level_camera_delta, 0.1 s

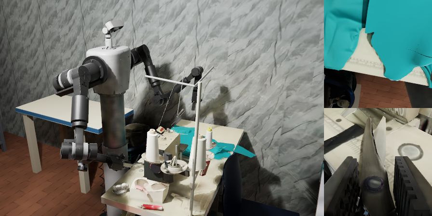R -205 945 1566, 84 43 34, 38 -1 -93, 21. L 235 735 2029, -11 99 -1, -16 -3 -99, 65. Camera 984, 0 34 94, 100 0 0

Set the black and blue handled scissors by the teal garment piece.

R521473546501480500480 L486503475498489505491
